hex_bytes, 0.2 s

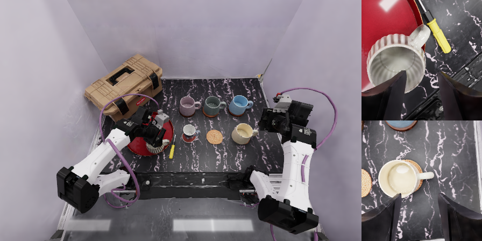R 388 634 356, 7 68 73, 100 1 -10, 51. L -138 731 311, 45 86 24, 74 -20 -65, 42. Camera 852, -2 86 51, 100 3 0

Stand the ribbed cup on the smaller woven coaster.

8008008008008008007257848028A47F481A8128A9
